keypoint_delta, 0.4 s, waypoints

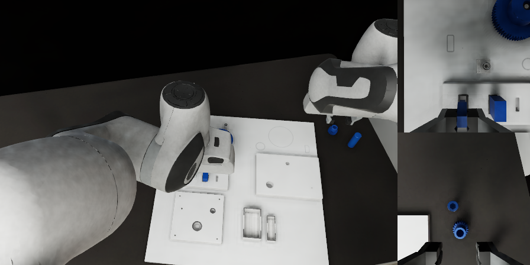R 345 705 482, 0 100 -2, 100 0 -8, 32. L -25 721 349, 0 100 -1, 100 0 -9, 8. Camera 765, 0 85 53, 100 0 0

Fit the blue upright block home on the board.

R500519501496499504505499502 L500504501492500502509500500
